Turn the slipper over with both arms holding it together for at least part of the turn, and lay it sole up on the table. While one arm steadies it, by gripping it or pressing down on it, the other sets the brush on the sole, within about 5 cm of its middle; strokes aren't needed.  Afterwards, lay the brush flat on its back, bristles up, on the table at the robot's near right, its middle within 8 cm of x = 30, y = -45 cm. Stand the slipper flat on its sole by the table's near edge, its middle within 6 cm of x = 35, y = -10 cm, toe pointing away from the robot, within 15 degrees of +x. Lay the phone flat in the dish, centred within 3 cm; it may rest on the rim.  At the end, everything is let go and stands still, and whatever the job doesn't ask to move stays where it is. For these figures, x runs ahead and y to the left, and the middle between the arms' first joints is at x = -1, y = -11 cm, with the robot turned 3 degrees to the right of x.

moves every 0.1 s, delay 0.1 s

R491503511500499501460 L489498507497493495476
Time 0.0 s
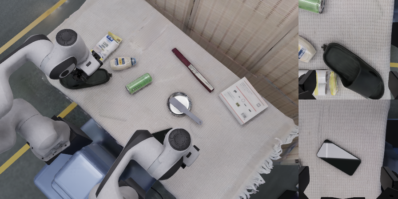C576 R524789275501600499433500425085e444705187 L432788360501600501433501426085e350705272

R482507522500498502460 L479496514494485491476
R466513543499496503460 L460492526487472483480
R453519561499494505460 L446490533482462477489
R446524573498493506469 L436488537475456474500
R443527578498493507478 L433486538471454474500
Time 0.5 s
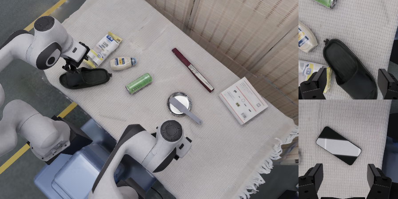C576 R517790282500600500437500423054e445704188 L423787367514599494449502414061e349706271

R444528579498493508487 L434484538466456476500
R445529580498493508500 L437484541462458479500
R445529580497493509500 L439485545457461482500
R444529581497493509500 L439487550453464484500
R443530581498493510500 L447490548456471487500
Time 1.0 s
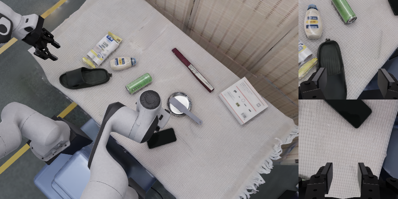C576 R493799310493600498447495415032e457698205 L394780381558578477504468405061e351703279

R442531582498493510500 L454494545461477491500
R442531582498493511500 L472499534473487496500
R441532582498492511500 L486501523482494499500
R440532582499491511500 L497501514489499500500
R439533582499491511500 L501498507493500500500
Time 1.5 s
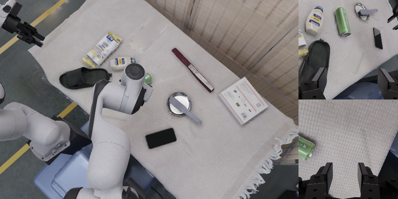C576 R472808336484599496459490409032e468698230 L380778392573560468520436426061e361698305

R438534582499491512500 L501496503496500499500
R438535582500490512500 L501495501497500499500
R439536582500489513500 L501495500497500498500
R439538581501488514500 L501497500
R439540580502485515500
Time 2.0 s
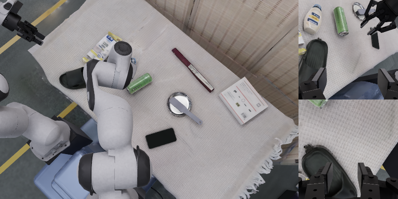C576 R450817361472596494473486405032e474708256 L380778393573559466520434428061e363698309

R439541578503482516500 L501502501
R438545573505478519500 L501502501
R438547567506476522500
R449543553506477521500
R460537540506480520500
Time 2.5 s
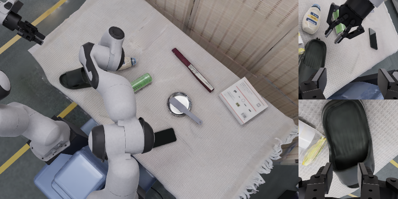C576 R427830384455589491498489401032e477729279 L380778393573558465520432429061e364698310

R476524527504486515500
R487512518502491510500
R492502511501495506500
R494497507500497504500
R494496504500498503500
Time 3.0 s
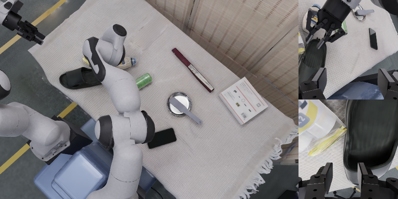C576 R421839392445583489512494401032e478744289 L380778393573558465520432429061e364698310

R494498502500498503500
R495501502
R497503501
R499503501
hold
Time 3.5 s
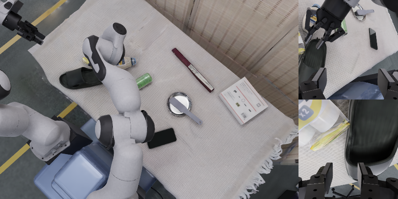C576 R419838392444582488514495401032e478746289 L380778393573558465520432429061e364698310

hold
R500498500
R500497499
R500498499
R500499498
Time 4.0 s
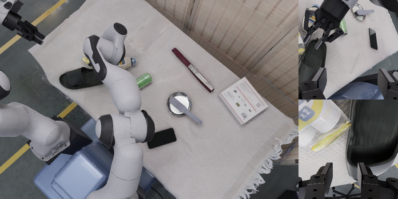C576 R419838393443581488514495401032e478747290 L380778393573558465520433429061e364698310

R501499498
R501499498
R501499498
R501499498
R496506496
R492513495
R484525492
R477536491
R474540494
R474542496
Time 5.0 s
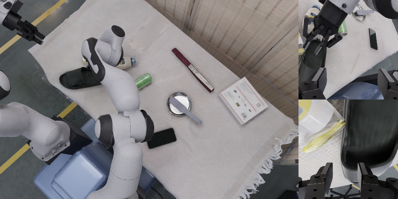C576 R416843390443581486515493401032e477748290 L380778393573558465519433429061e364698310

R478537499
R482533501
R486527503
R489524504
R493518505
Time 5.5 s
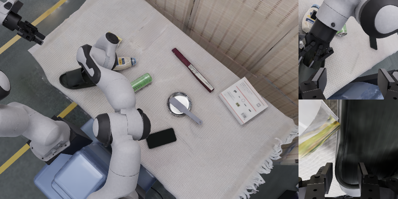C576 R408854387443581485515493401032e474752292 L380778393573558465519432429061e364698310

R496514506
R498510507502501498469
R500508507502501498469
R500508508503501498472
R500508507502501498481
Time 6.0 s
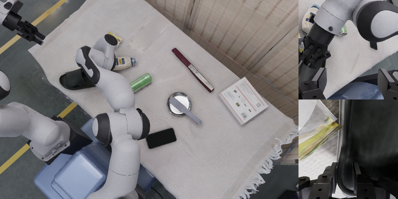C576 R406856387443580485515493401015e473754292 L380778393573558465519432429061e364698310

R500507506502501499489
R500507506502501499490
R500506505502501499491
R501506504501500499491
R501506502
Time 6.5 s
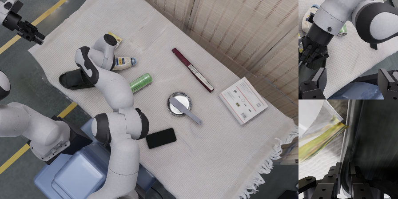C576 R406856388443581487515494401009e473754293 L380778393573558465519432429061e364698310

R501505502
R502505501
R502505500
R502504497
R503502494
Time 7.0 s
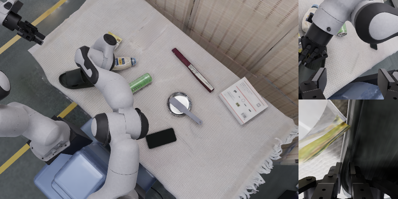C576 R406856389443581487514495401009e472754293 L380778393573558465519433429061e364698310

R504494488
R504487482
R507468476
R509450470499500500491
R517432467496508497491
R523419465493515494491
R534420463489529489491
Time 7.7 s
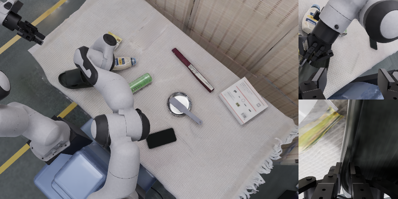C576 R408849387444582490511495401009e473746289 L380778393573558465519433429061e364698310

R542427459485540484491
R553439455483549482491 L506502497499499500500
R562448451483554482491 L512503494498498500500
R571455448485557484491 L533509483493496499500
R577458445488559485491 L551513474489493498500
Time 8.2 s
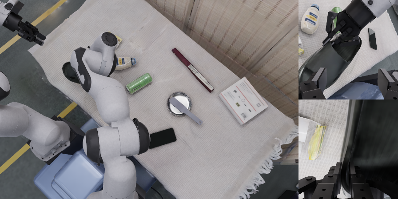C576 R423826383456590503460484410009e473723274 L381779392574558464519432429061e364698309

R583462442490559488491 L569517464485491496500
R586465439492558489491 L581519459483490494500
R588469437495555492491 L585519456480489494500
R589473437497553493491 L585520455479488494500
R589478437499550494491 L584520456477488494500
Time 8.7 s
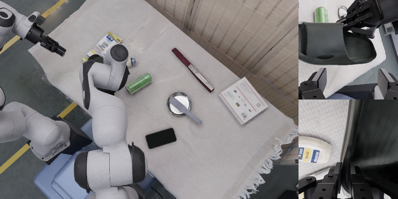C576 R453814373476595520410486459009e471707254 L406786380578548460521419445061e361698302

R588481437500548496491 L583521456476488495500
R588484438501546498491 L582521458474489495500
R588486439502544499491 L581522459472490495500
R585488440503541499491 L580524461470491495500
R582490442504539500491 L579527463467492496500
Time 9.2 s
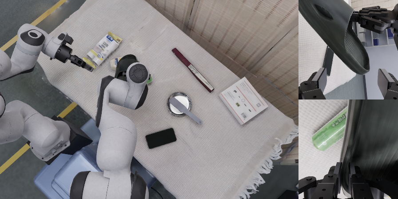C576 R487807361494595532402489514009e472700237 L436793362586528457518405473061e363697301

R562494449503530500491 L576531467465493496500
R544497456502523501491 L574534471463495497500
R521499466500514501491 L558529480469497497500
R506501473499509501491 L543523489475498498500
R498502478499505500491 L525515501484498498500
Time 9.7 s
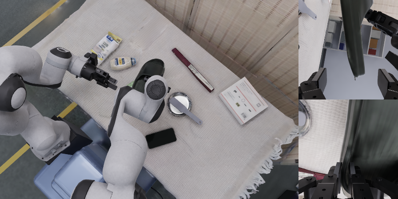C576 R509804352504593537410487542009e472698229 L462802346589506456513402512061e378698314

R496502479499504500491 L514505510490498498500
R496502479498503500491 L509499514494498498500
R496502479498503500491 L507496514496499498500
R496501481498503500491 L507495513496499498500
R497501484 L506496512496499498500
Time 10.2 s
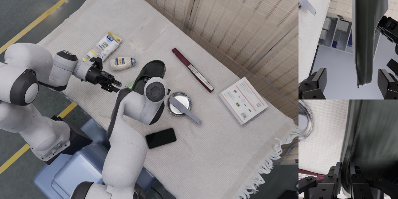C576 R509804349505593537412487545009e472697228 L466805345590502456513403521061e385700320

R499501489 L505498510497499499500
R500501495 L503501507
L501502504
R501501502
R500501503
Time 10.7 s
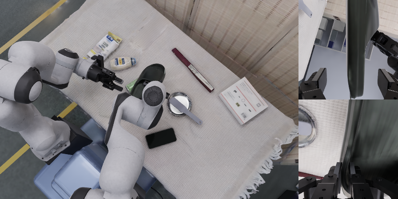C576 R508804345506593536412487547009e470697224 L467805348590500456512404524061e387700321

R500501503
R500501503 L500498499
R500501503 L500498499
R501501503 L500498499
R501501503 L500498499
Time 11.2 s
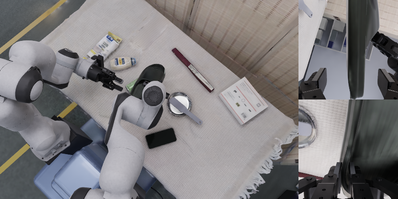C576 R508804345506593536412487546009e470697224 L467805348590500456512404524061e388701322

R501501504 L500498499
R501501503 L500498499
R501501502 L500498499
L500498499
hold
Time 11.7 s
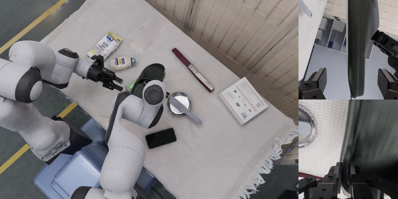C576 R508804346505593535412487546009e471697225 L467805348590500456512404524061e388700322

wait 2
L499501499
L499502499
L506500495500501501500
L514498492500502502500
L525497488500503503500
L534496486500504504500
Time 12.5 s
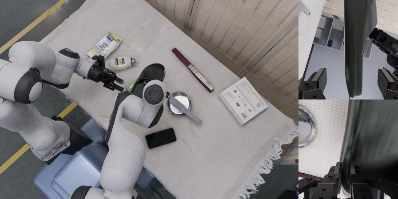C576 R508805346505593535412487546009e471697225 L469804347590500455511404524061e388700321

L537498485501503504500
L536500486501503503500
L529502489501502503500
L522503493
L515504498
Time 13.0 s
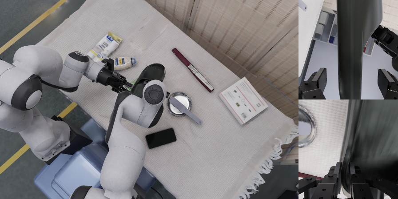C576 R508805346505593535412487546009e471697225 L479802341588501453513404524061e389700318

L510504501
L507504503501500502460
L506504503501500502460
L505504503501500502460
L505503503501500502460
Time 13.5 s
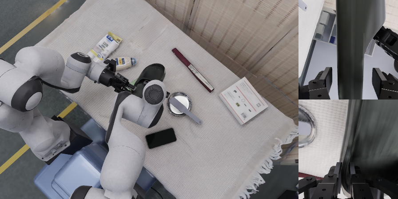C576 R508805346505593535412487546009e471697225 L481802340588502453514404523044e390700318

L504503502501500501461
L502501502500500500470
R497501500 L501501501500500500477
R496501500 L500501502500500500477
R496501500 L500501502500500500478
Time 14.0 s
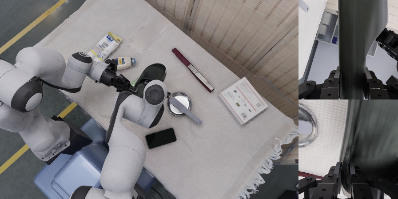C576 R509804346506593536413487547008e471697225 L483803340588503452516404523023e390700318

R496501500
R496501500
R496501500
R496501500
R496504499496499502492 L500501501496500502490
R495507497491499505492 L499501500491499504490
R492514494482499510492 L497501498482499509490
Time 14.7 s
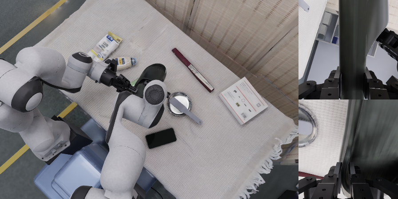C576 R509804346505594535413487547008e471697226 L482803340588503452517404524022e390700318

R490519493474498514492 L496501497475498513490
R488523492468498518492 L495501498469498517490
R486524492466498520492 L495501499467497519490
R484524491464498521492 L495500500466497520490
R483523489463499521492 L494500500466497520490
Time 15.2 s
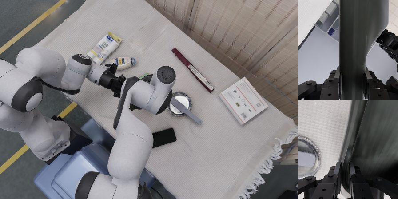C576 R507811341489599504414488549008e476700236 L481804337587502451532421553022e390700318

R481521487463499521492 L494499500465496520490
R479520486463499522492 L493499500465496520490
R478517484462500522492 L493499500465496520490
R477515483462500522492 L493498500465496520490
R476512481462500522492 L493498501466496520490
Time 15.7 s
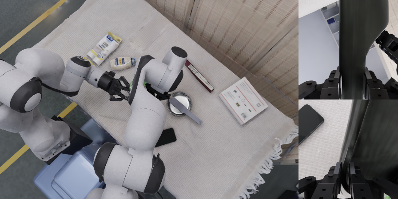C576 R503818335470589466415491552008e485709255 L479805334587502450546457578022e390700317

R475510481462501523492 L492498501466496520490
R475507482464501522527 L492497501468496519490
R476504483466502521527 L493497502471496518490
R482500492474502517526 L494497504479496513490
R492499503483502511517 L494495503486497508490
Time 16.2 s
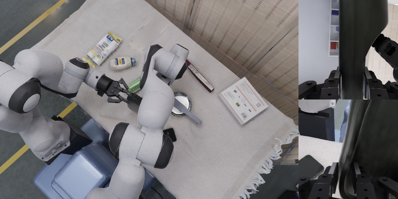C576 R496822324453554430415495553023e493727274 L478806332587503450549509587022e389699317

R505494513490503507508 L495494502493497504490
R516490520495504503500 L495494501497498502490
R533492509502509497514 L496495500496498502490
R545496496508514492514 L496495499494498504490
R556503480516522486511 L498497500483498511490
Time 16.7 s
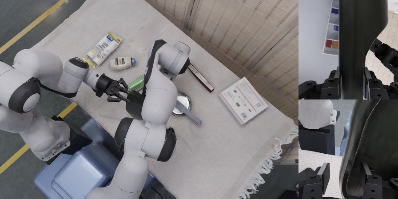C576 R498819326450545426416496554043e496734277 L477806334587504452547520586022e388699317

R560508468523528480500 L499500501473499519490
R563510459527532476500e485421424 L499509502463498526490
R557508453529535476500e477421415 L500516502458498531490
R549509454530536478500 L501529500454498534490
R543512457531537479500 L502539498452498535490
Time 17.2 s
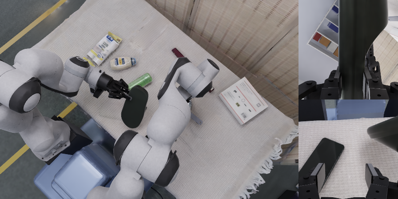C576 R522822318446574459437497577049e496717260 L478810337588509453532562572022e390700318

R540517462532537481500 L502553496452498536490
R541520466533538483500 L502562496452497536490
R540522471533538485500 L502571496459497532490
R542523474533539486500 L502576497465497527490
R540525477532538488500 L503569497477498517490
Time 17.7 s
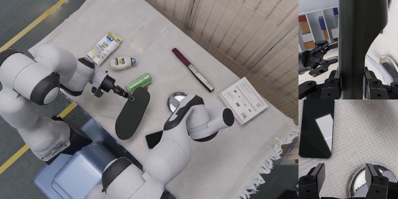C576 R538827309458589516474471592049e489702238 L478828338585519451493596526022e403706326

R539526480531537489500 L503559497486499509490
R536528482529535490500 L503541497492500503490
R535529485528533492500 L503524497494500500490
R534533488528532493500 L502510498496500497490
R534539490529532494500 L500507498498500498490
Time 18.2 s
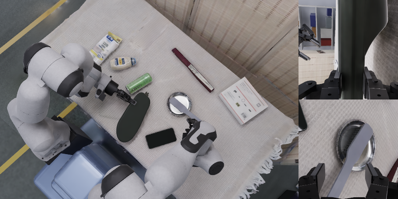C576 R548834307483574566508435575049e490701233 L479848337583523448480597511022e417718336

R530543493528530496500 L499506497
R527545495528527497500 L499505496
R523537493518519498500 L499505496
R519528491508512498500 L499504496
R516519491502507498500 L499504496
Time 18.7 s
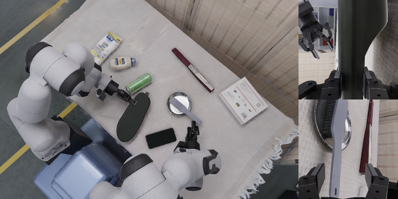C576 R553844308509546588525413543049e500707240 L479848338583522448480598509022e418720337

R515509494500504498500 L499504496
R515506495499504498500 L499504496
R514507494499504499500 L498504496
R511509493499503499500 L498503496
R507509493 L498503496
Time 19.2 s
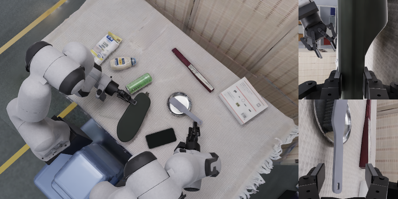C576 R555845307512544589526412540049e503709241 L479849338583521449481598508022e418720338

R504508495 L499503497
R501505498 L499503497
L498503497
R499499502 L498503497
R499498502 L498503497
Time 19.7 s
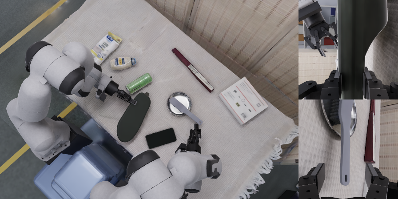C576 R557848305514545588526413541049e505710242 L479849337583521449481598509022e418720339

R499497502 L498503497
R498498501 L498503497
R498498501 L498503497
R498498501 L498503497
R498499500 L498503497
R498499500 L498503497
R498499500 L498503497
R499502507 L498504497
R500505513 L498506497
R502510525 L498506497
R505515534 L498507497
R506518538 L498506497
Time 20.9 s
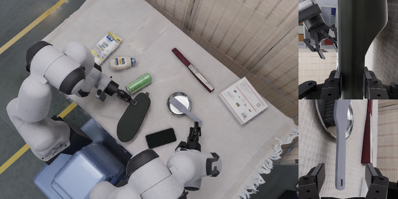C576 R557847309514544589526412539049e505711244 L479849337583520449481598508022e418720339

R508520538 L498506497
R509520535497500500500 L498506497
R510518532496500500500 L498506497
R509516524496500500500 L498506497
R508514518496501501500 L498506497
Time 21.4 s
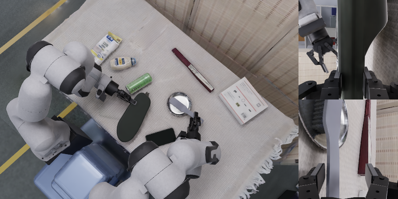C576 R558851322513542590525411538049e507715250 L479849338583520448482598508022e418721339

R507513509497501501500 L498506497
R506512504497502501500 L498506497
R506511501497502501500 L498506497
R505510501497501501500 L498506497
R504508501497501501500 L498506497
